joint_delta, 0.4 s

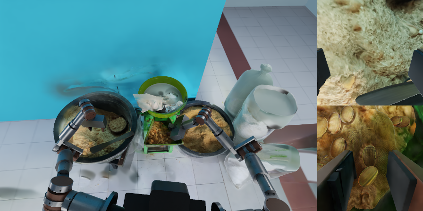R joints -32 78 51 -83 57 89 -17, 490 -14 626, 14 52 -84, 97 -26 0, 29. L joints -126 -59 110 -115 -54 131 -54, 461 452 622, 0 1 -100, 2 -100 -1, 72. Camera -90 40 1741, 57 3 -82, 9 -100 3

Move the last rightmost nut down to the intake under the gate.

R489515493448408519692498
